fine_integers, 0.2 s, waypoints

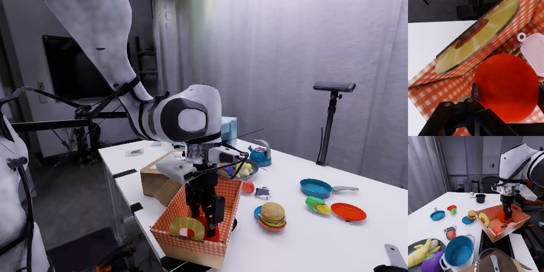R 354 -51 90, -14 -13 -98, 3 99 -14, 67. Camera 117 -400 446, 56 78 -27, 80 -59 -4
35390,-5116,9006,-633,-29918,2014,6742

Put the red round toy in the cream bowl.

36363,-4992,14906,-838,-29901,1990,2677
